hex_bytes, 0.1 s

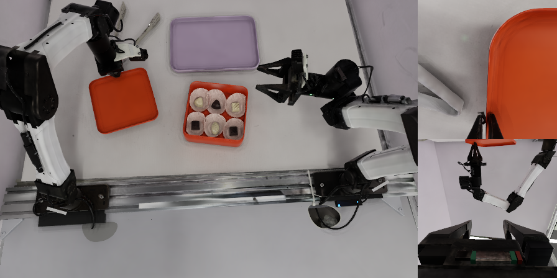R 133 657 398, -99 -7 12, -12 0 -99, 49. L -289 819 511, 1 100 1, 30 1 -95, 2. Camera 890, 0 94 34, 100 0 0

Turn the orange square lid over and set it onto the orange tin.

80480080080280680973684583278285B8AB78EFFF
